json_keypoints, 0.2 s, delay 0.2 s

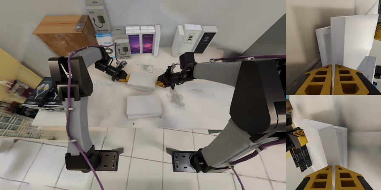R 395 -72 54, 17 79 -59, -30 -53 -79, 0. L 433 112 28, -19 -81 -55, -15 -53 83, 0. Camera 84 3 525, 43 2 -90, 1 -100 -2
{"right": {"points": [374.8, -166.8, 125.0, 398.0, -66.9, 61.8, 392.1, -77.5, 46.0]}, "left": {"points": [455.0, 209.2, 94.2, 431.2, 106.3, 36.4, 434.1, 116.9, 19.7]}}

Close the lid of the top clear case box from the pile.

{"right": {"points": [373.5, -153.1, 129.5, 391.6, -50.5, 69.1, 385.1, -60.7, 53.2]}, "left": {"points": [445.4, 212.5, 107.5, 419.7, 108.5, 52.5, 422.0, 118.8, 35.6]}}
